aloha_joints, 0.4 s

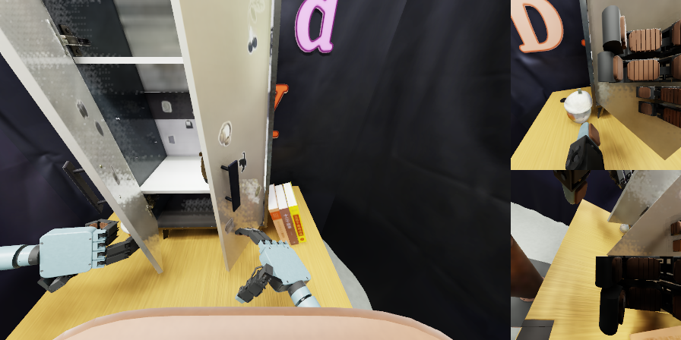R joints 103 -94 2 100 -69 -69 -75, 269 23 276, -19 61 -77, -97 -2 22, 144, tips -80 -43 124, -124 -202 93, -100 -217 87, -14 -82 61, 5 -92 52. L joints -71 -42 -139 102 -128 -100 -49, 352 448 279, 78 36 -50, 45 -89 5, 84, tips -76 65 114, -93 163 114, -66 169 113, -12 83 61, 8 91 52. Torso joints 190. Base. Camera 53 -1 755, 83 0 -56, 0 -100 0
[-1.248, -0.731, -2.432, 1.786, -2.229, -1.742, -0.858, 0.57, -0.076, 0.065, 0.114, -0.093, 0.163, 0.114, -0.066, 0.169, 0.113, -0.012, 0.083, 0.061, 0.008, 0.091, 0.052, 1.806, -1.638, 0.042, 1.747, -1.198, -1.204, -1.306, 0.99, -0.080, -0.043, 0.124, -0.124, -0.202, 0.093, -0.100, -0.217, 0.087, -0.014, -0.082, 0.061, 0.005, -0.092, 0.052, 0.190, 0.000, 0.000, 0.000]

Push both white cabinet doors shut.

[-1.300, -0.750, -2.362, 1.830, -2.192, -1.693, -0.885, 0.60, -0.075, 0.065, 0.114, -0.093, 0.162, 0.114, -0.069, 0.174, 0.112, -0.012, 0.082, 0.061, 0.008, 0.091, 0.052, 1.876, -1.679, 0.043, 1.702, -1.142, -1.193, -1.291, 1.00, -0.079, -0.043, 0.124, -0.124, -0.202, 0.094, -0.101, -0.217, 0.086, -0.014, -0.082, 0.062, 0.005, -0.092, 0.053, 0.190, 0.000, 0.000, 0.000]
